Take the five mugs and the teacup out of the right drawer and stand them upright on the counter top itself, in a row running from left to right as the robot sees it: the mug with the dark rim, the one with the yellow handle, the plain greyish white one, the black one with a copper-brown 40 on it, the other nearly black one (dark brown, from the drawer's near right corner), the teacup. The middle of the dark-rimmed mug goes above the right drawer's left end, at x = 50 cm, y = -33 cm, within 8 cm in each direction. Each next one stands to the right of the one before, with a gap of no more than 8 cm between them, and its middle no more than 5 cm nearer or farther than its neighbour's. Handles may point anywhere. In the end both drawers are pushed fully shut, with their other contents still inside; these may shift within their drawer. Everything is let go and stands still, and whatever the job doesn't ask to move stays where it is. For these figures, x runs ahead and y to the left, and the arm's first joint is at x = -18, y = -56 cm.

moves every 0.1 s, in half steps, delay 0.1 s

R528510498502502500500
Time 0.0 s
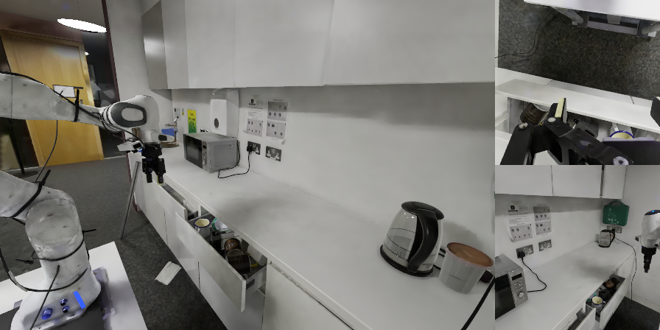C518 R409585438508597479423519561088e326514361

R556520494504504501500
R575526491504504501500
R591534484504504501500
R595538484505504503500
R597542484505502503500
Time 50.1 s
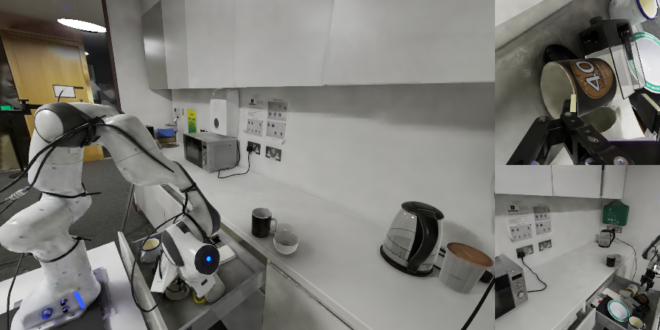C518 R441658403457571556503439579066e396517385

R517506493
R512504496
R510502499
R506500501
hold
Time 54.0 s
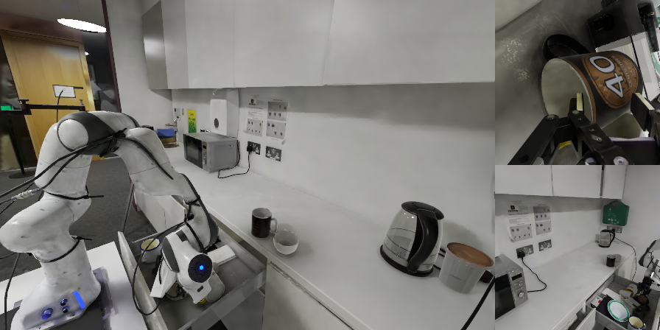C518 R439672410461573557506440580053e403521389

R495452523500500500460
R492436529500502500460
R485426535498502502469
R481418535497502505479
R483400523497502505490
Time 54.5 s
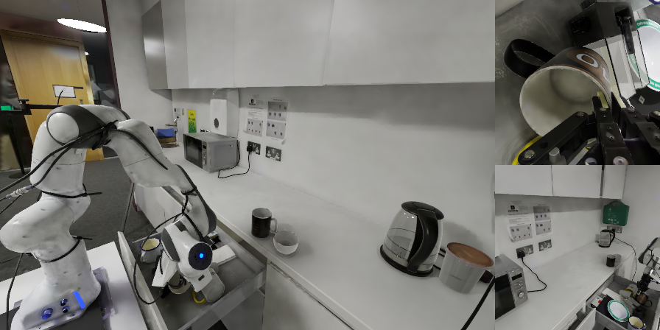C518 R439664415462572558504439579008e397517389

R484382515497502507495
R491364509486502498495
R497352507476502491495
R493382505478502491495
R489418506485504494495
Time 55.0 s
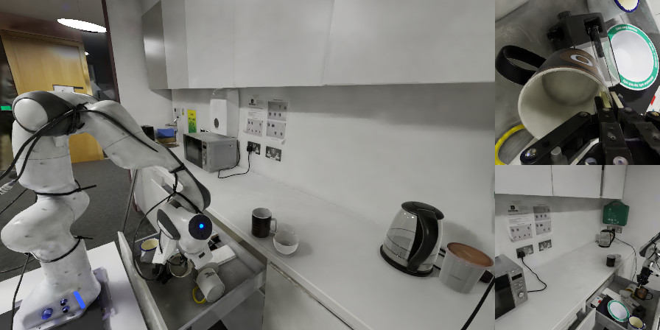C518 R440647418465577553501444583006e382510387

R484456498492504499495
R487484492492504503495
R492494489493502505495
R497494490495502505495
R501490494
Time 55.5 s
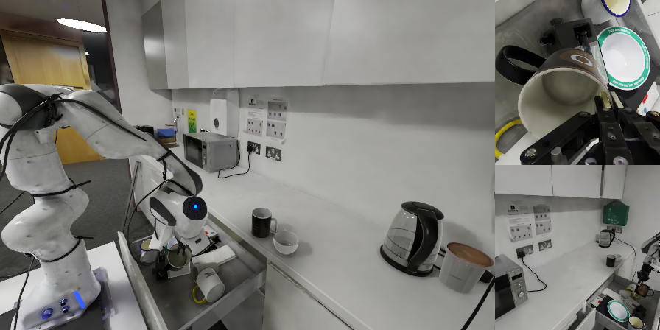C518 R438640419467580551501446584006e371507386

R503490495
R504490497
R504490499
R502492500
R500494500
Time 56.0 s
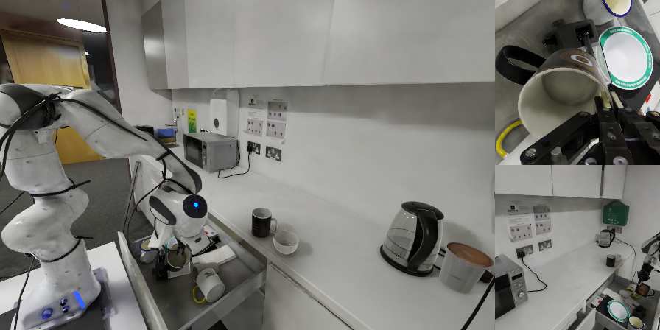C518 R438640419467581549502448586006e370507386

hold
hold
hold
hold
hold
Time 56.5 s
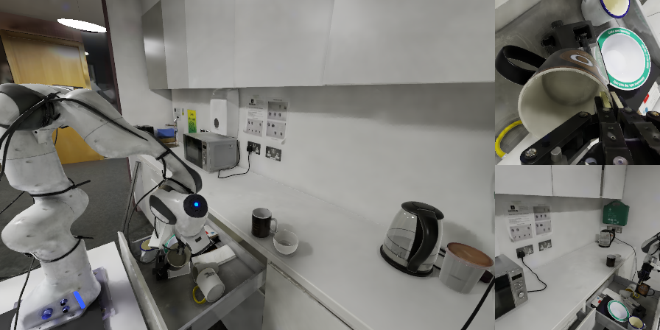C518 R438639419467580550502448585006e370507386

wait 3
R524478523493502497495
R545452546485504494495
R560442564480506491495
R564442577476506487495
R562450580476506485495
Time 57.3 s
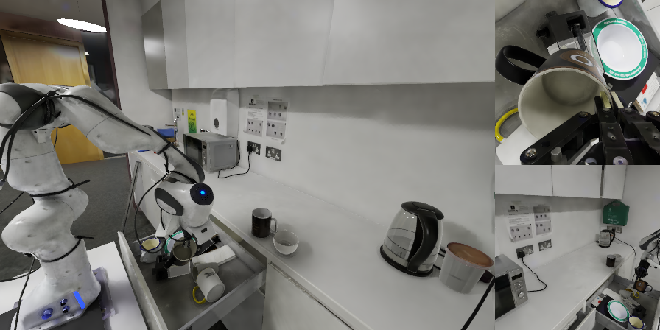C518 R444633423469584545503453588006e369506386

R545470560482504489495
R547478558482506489495
R553480557480508487495
R564478565478508485495
R551484559484506488495
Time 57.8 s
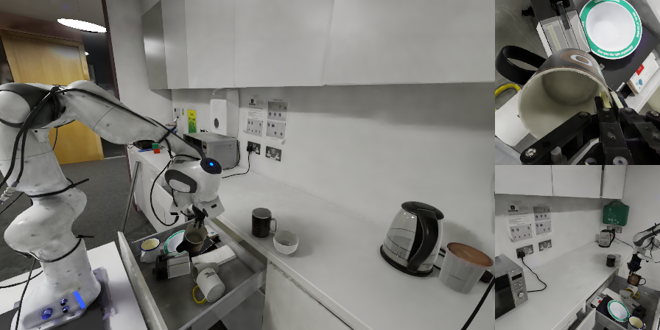C518 R452626432475590536503463593006e367506388

R556488566484506488495
R563490569482506487495
R572490576480508485495
R559494568484506488495
R559494572486506488495
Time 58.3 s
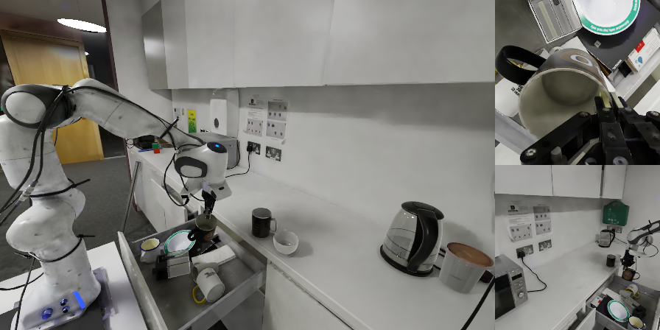C518 R463620442484596524505476597006e369507391

R564494575484506488495
R573492582482506487495
R560496574486504488495
R560498578486504488495
R565500581486504488495
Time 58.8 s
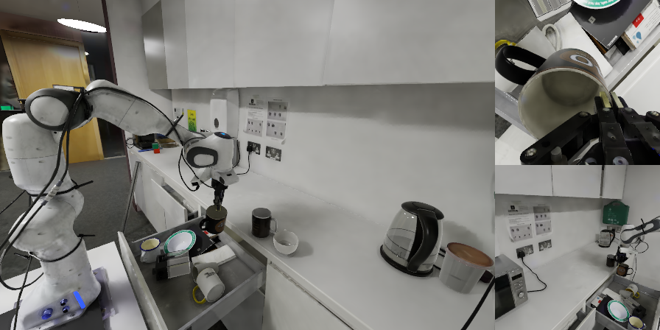C518 R472616451492599514508487599006e375509395

R572496588484506486495
R556500579488504490495
R555502583486502490495
R557504585484504490495
R564502592482504489495
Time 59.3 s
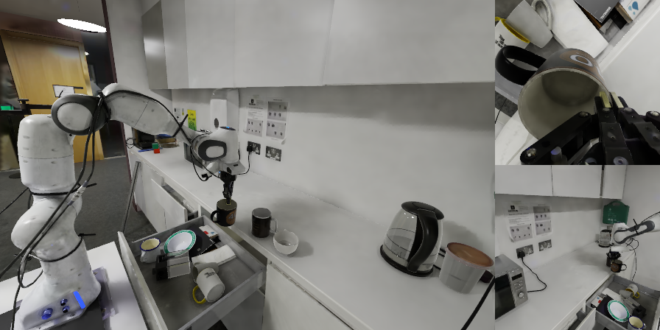C518 R483613460502600504512496599006e383512401

R551506581489502492495
R553512585493500495495
R557516586
R566518593
R550520579
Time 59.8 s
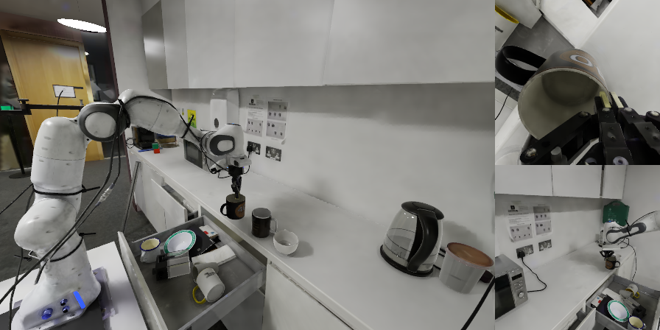C518 R493611470507600497516502599006e391517408

R551536583
R551550585
R539546575
R525548561
R511548547
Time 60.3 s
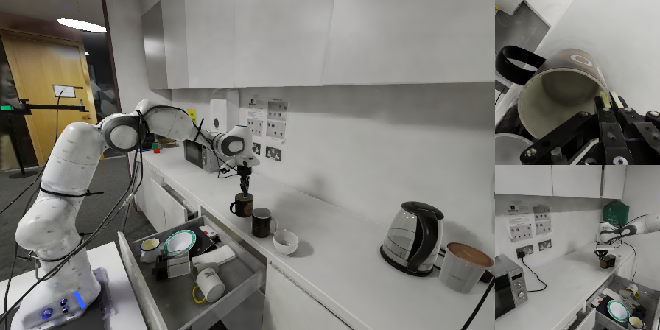C518 R502614479507600497516502599006e400525414

R501544536
R497540533
R495536533
R497536535
R497536535
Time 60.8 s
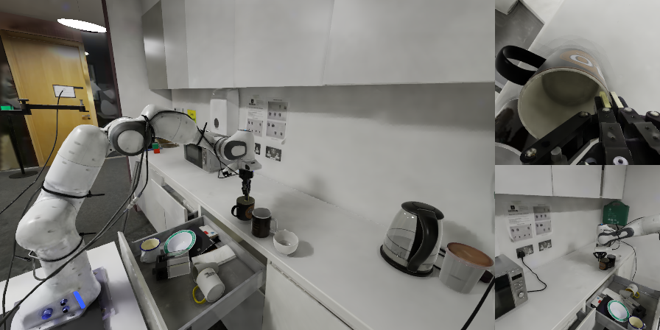C518 R504619480505600496516503599006e403529416

R497538535
R497532535502494498535
R497528535502494498535
R495524535502494498533
R493526533502494498523
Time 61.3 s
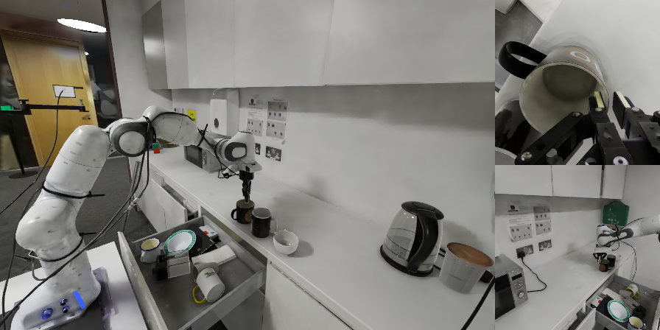C518 R504621480506600495516504599022e404529416

R493528533502496498513
R491530532
R492528527
R496524517
R499514506
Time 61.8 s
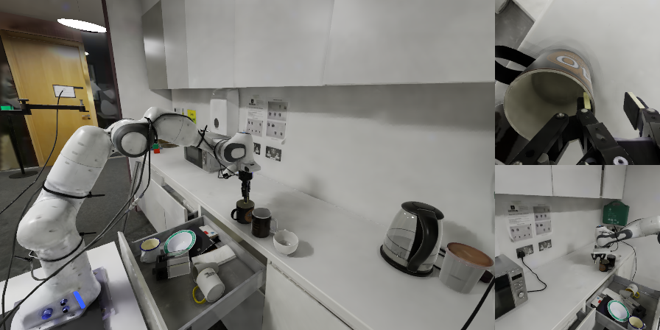C518 R503623484507600496515503599040e404530417

R500506500
R500498498
R498496498
R498496498
R498472498
R498448498
R496408499
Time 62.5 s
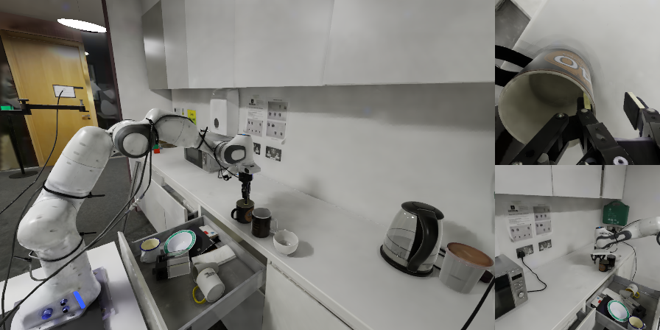C518 R504624484507600496515502599040e404531418

R493376497
R491398495
R490434498
R490474498499498506500
R492498499499498506500
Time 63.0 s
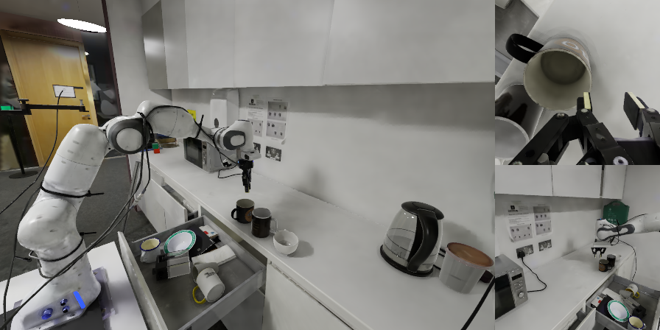C518 R504608484509600497516502599040e401528416

R492504501499496506500
R496502503
R499500504
R501498506
R503498504
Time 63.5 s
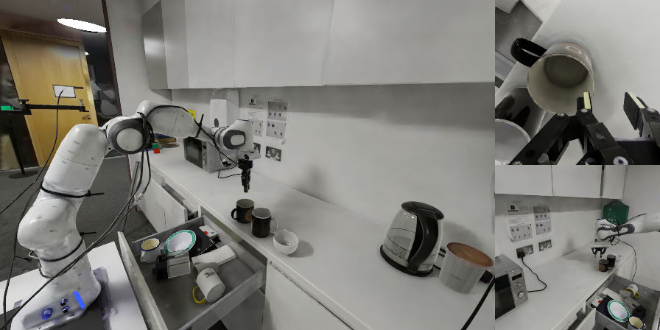C518 R503608484507600496515503599040e401528416

hold
hold
hold
hold
hold
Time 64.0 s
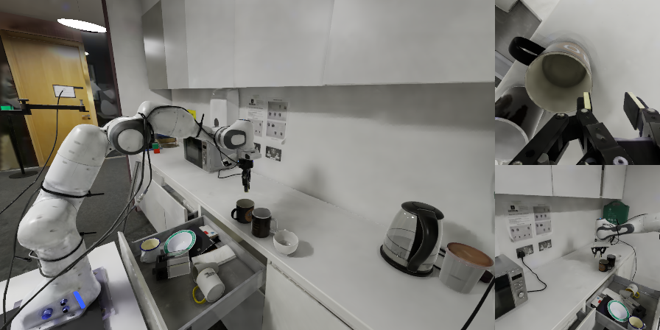C518 R503608484507600496514503599040e401528416

R480496477511510504500
R461494453520518509500
R460494445520518509500
R447498427521520507507
R434506421525522506507
R428512424523522507506
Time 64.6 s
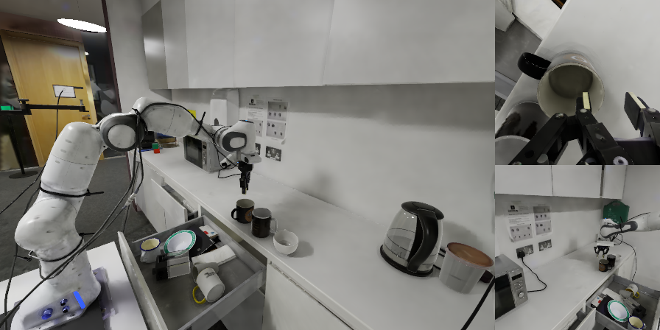C518 R500608479500600507523493597045e399524411

R421518417523522505500
R418524413523524503500
R416526411521526503500
R415530407521526503507
R415532405518526501507
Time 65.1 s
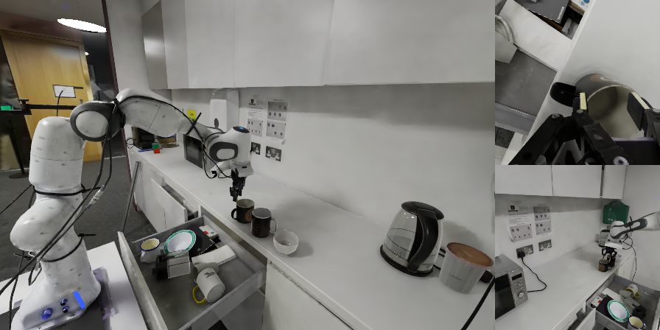C518 R491612467496597522537481591049e389515402

R415534405518528499506
R432524425512522498500
R433526427510522497500
R433528427509522495500
R427536418511526494500
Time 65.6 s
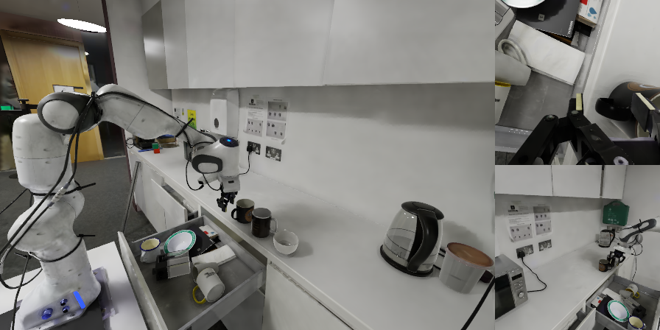C518 R481617456497594533550473582055e379510396

R439528430507520495500
R438532426507522493507
R436534427509524493507
R431542417509528491505
R441532430505520493500
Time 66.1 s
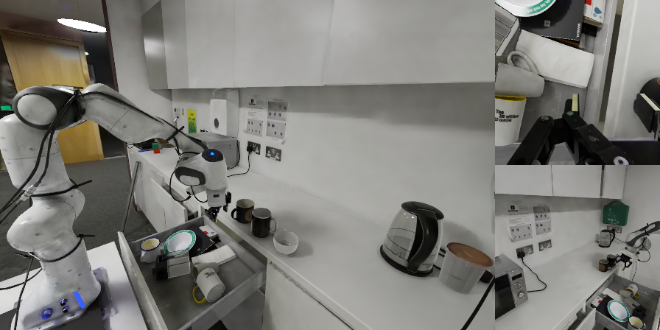C518 R473624446503591541560466572063e372507392

R441536428505522491500
R441538428504524489500
R435548419506528487500
R443538432502522490500
R444544434502522488500
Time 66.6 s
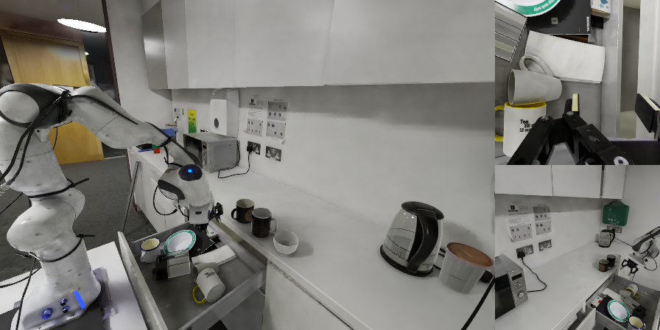C518 R466632436512588545568460561063e366506389

R446548435502524486500
R441560432502528484500
R447548441498520488500
R451558443498520488500
R460566445498524484500
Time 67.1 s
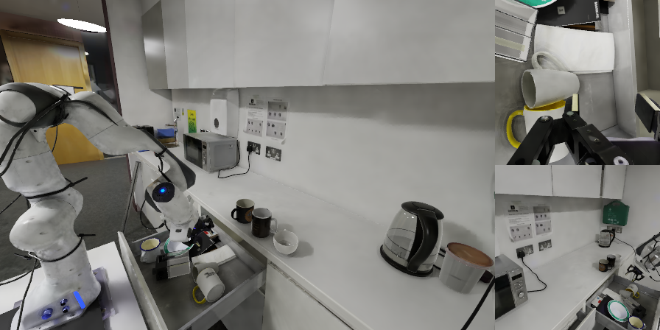C518 R460640429524585547573452549063e365506389

R461576443498526484500
R463570445494520489500
R471572452489512496500
R478566461490506499500
R483558470490504501500
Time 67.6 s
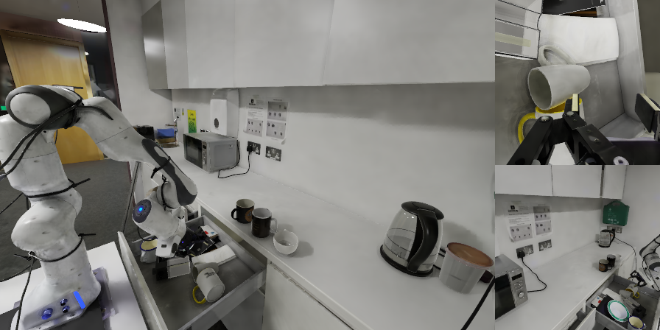C518 R457649425538580547573443538063e370507391

R486554474492504503500
R486548474493504505500
R486542474493502505500
R484538474493502505500
R484534474494504503500
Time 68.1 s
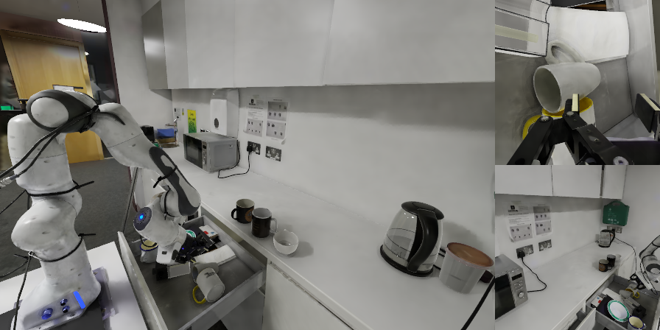C518 R457656425539580546573443538062e378509394

R482534472494504503500
R480532473494504503500
R480526473493502505500
R480520473493502505500
R480516473493502505500
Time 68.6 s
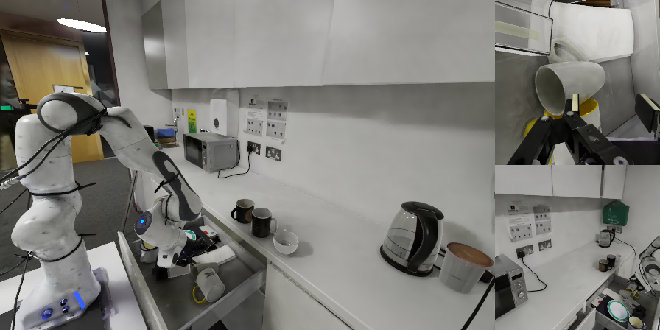C518 R458660425540580546572442538062e382511396

R478514473495502505500
R476512473495502505500
R476512473495502505500
R476510475495502505500
R479506479494502503500
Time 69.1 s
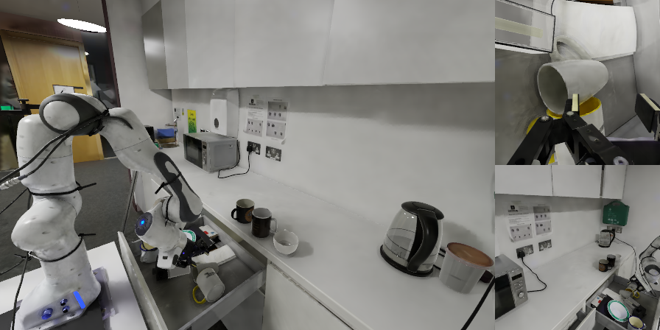C518 R458661424539580545573443538062e383511396

R486502486
R493498493
R498494498
R500492500
R500492502
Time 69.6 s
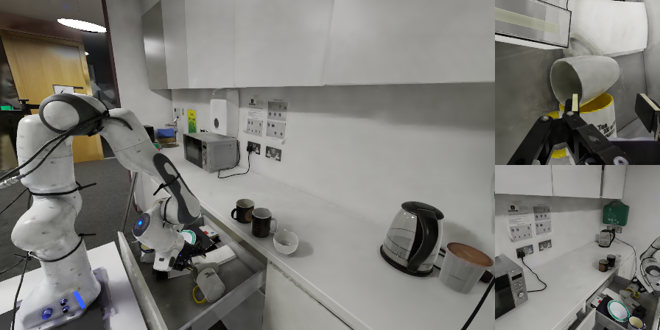C518 R455663421538582543574445539062e383511396

R500492502
R500494502
hold
hold
hold
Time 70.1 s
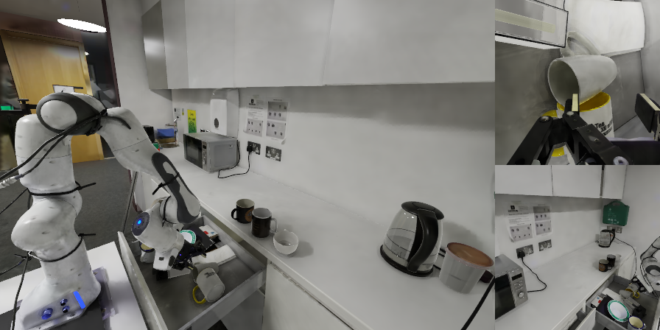C518 R455662421539582543574445538062e382511396

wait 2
R505524509
R513548518
R520568523
R528584528500496502500
R530584528
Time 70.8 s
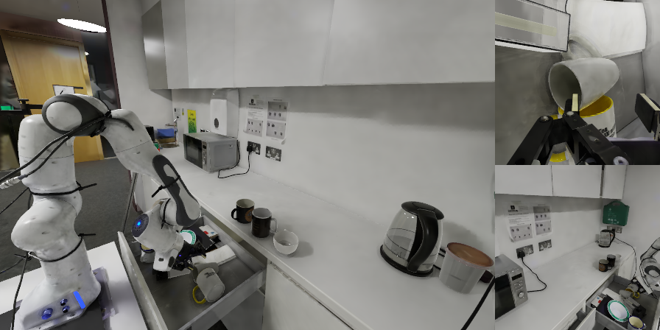C518 R455665423540581543574444538062e385512397

R532578528
R525560520499498504488
R521542517498498502488
R516528514498498502491
R512518512
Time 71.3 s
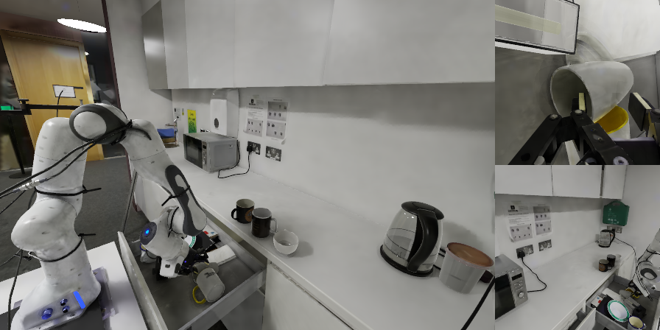C518 R458674425538582543574445539050e394517402

R510516511
R508516511
R505516509
R505512503
R504508499
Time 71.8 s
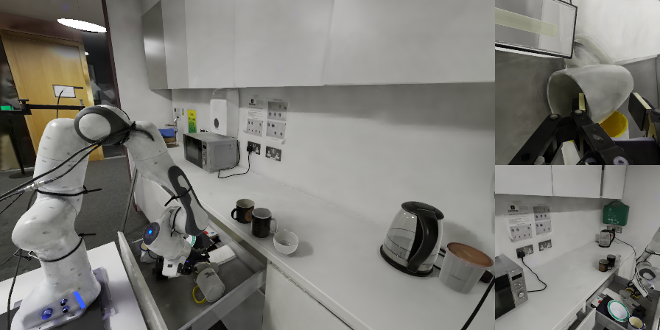C518 R459675427538582543573445540050e395518403

R503502495
R508486499502502500460
R511470506502502500460
R518450513502502500460
R521432521502502500464
